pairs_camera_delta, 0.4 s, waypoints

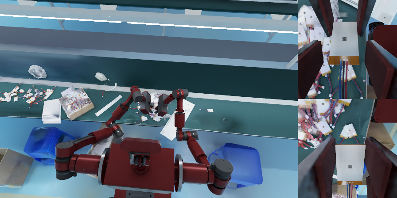R 59 95 1318, -43 45 78, -8 84 -53, 27. L 20 84 1306, 41 51 76, -9 85 -52, 41. Camera 1335, 1 -53 -84

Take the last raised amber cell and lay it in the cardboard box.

R: grip=-5 | L: position x=+0 y=+1 z=+2 grip=-2
